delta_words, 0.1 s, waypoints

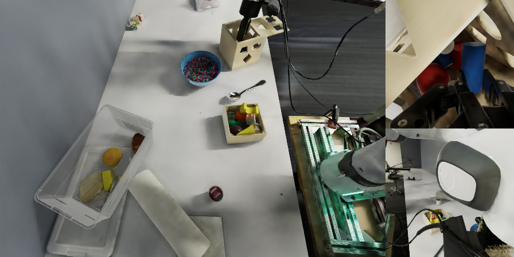R 191 537 686, -14 97 -21, -36 -25 -90, 27. Camera 627, -2 89 45, 100 2 0

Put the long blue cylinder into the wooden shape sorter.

R down 9 near 1 tipleft 1 close 27
